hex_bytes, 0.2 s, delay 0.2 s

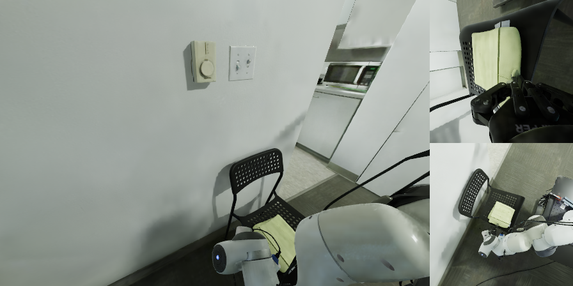R 222 767 301, 63 70 33, -62 71 -33, 9. Camera 492, -1 51 86, 100 1 0

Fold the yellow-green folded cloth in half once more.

7FF7CE7CE7A97F37FEFEB
